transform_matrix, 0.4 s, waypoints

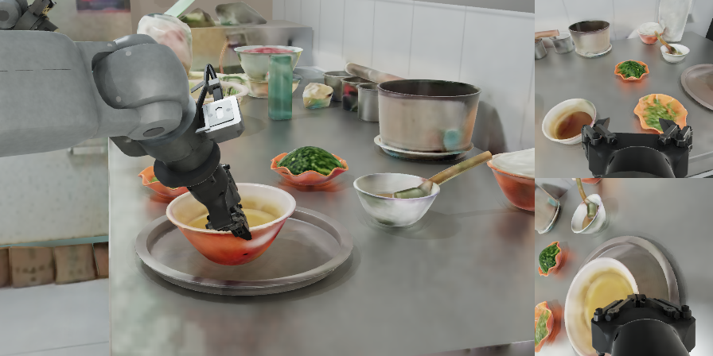R 449 -192 68, 45 48 -75, 0 -85 -53, 3. L 295 337 168, 78 -21 -59, -26 -97 0, 89. Camera 287 -1006 413, 21 93 -30, 97 -22 1
right matrix: 0.892 0.005 0.452 0.449 -0.238 -0.846 0.478 -0.192 0.385 -0.534 -0.753 0.068; gripper: 0.003
left matrix: 0.570 -0.258 0.780 0.295 -0.150 -0.966 -0.210 0.337 0.808 0.002 -0.590 0.168; gripper: 0.089

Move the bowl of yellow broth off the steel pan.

right matrix: 0.892 0.005 0.452 0.447 -0.237 -0.846 0.478 -0.192 0.385 -0.533 -0.754 0.102; gripper: 0.000
